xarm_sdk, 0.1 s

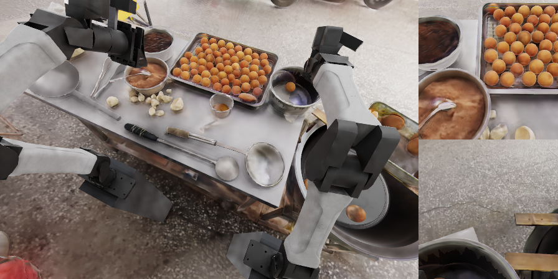R 594 -227 436, 76 -32 -56, -38 -93 1, 33. L 330 312 524, 74 2 -67, 3 -100 -1, 42. Camera -13 -90 946, 41 19 -89, 42 -91 0
right.set_servo_cartesian([593.7, -227.1, 436.2, 179.0, -55.8, -21.4])
right.set_gripper_position(381)
left.set_servo_cartesian([330.4, 312.1, 524.3, -179.6, -48.1, 1.3])
left.set_gripper_position(480)

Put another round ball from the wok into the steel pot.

right.set_servo_cartesian([623.7, -214.1, 387.3, 177.7, -55.8, -22.0])
right.set_gripper_position(365)
left.set_servo_cartesian([330.5, 312.1, 524.3, -179.6, -48.2, 1.3])
left.set_gripper_position(479)
